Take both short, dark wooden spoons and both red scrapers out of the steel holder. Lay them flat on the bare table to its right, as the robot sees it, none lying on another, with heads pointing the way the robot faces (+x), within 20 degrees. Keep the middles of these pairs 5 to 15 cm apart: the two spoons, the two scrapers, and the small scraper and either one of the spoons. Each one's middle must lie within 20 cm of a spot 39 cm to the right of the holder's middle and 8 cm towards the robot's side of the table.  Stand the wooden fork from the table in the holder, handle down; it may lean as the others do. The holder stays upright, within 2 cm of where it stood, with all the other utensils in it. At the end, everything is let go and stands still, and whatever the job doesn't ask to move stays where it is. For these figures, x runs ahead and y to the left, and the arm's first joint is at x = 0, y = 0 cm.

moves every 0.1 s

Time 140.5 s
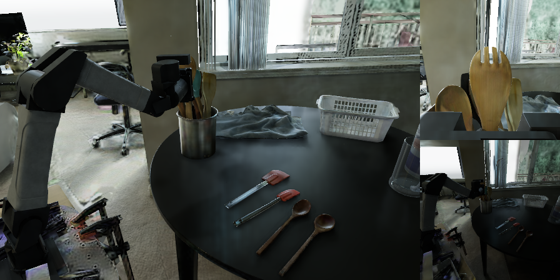C527 R479570484517499599599496483019

hold
R500497499
hold
R500501500
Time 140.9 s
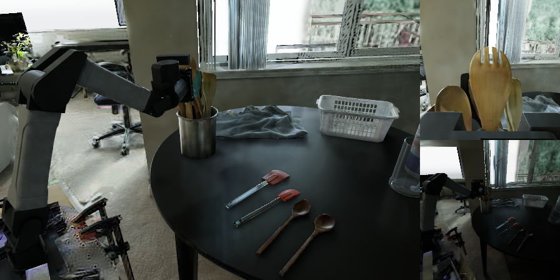C527 R479570484517499599598496483019

R500503500
R499506500
R499509501499500500490
R500509501
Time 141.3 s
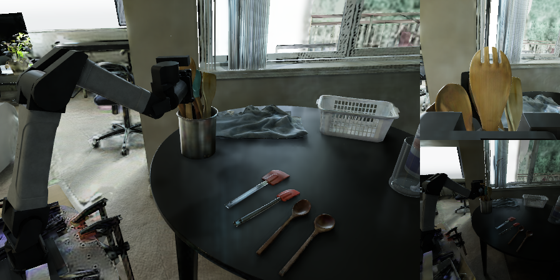C527 R479571484517499599598496483019

R500510502
R500510501498500500490
R500510501
R500510501
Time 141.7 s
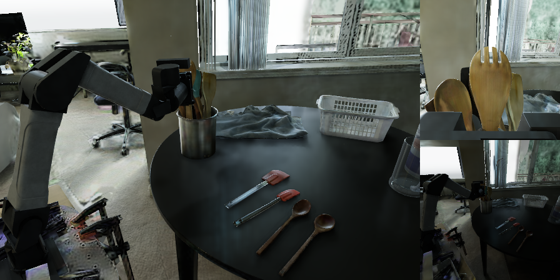C527 R479573484517499599598495483019

R499511501
R499511501
R499511501498499500490
R500510502
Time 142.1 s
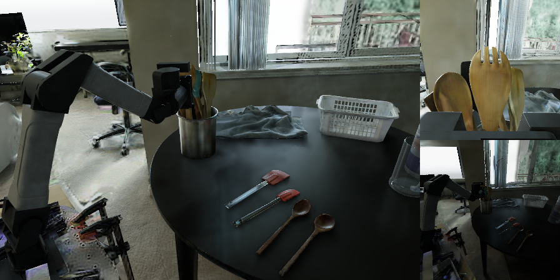C527 R479576484517501599598495483019

R500508501
R499510501
R499510501
R499509501
